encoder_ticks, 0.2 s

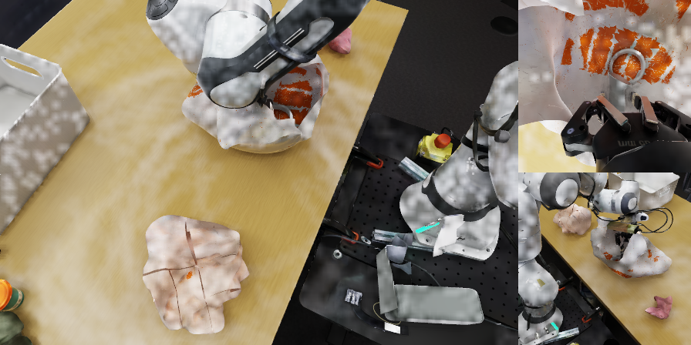R joints 11 11 -3 -126 -18 121 1, 482 9 33, -21 -32 -92, -35 91 -23, 63. Camera 240 437 658, 20 -40 -89, -89 -46 1
2173,2177,2018,615,1839,3430,2058,63

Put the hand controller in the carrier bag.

2175,2146,2020,617,1845,3398,2050,64
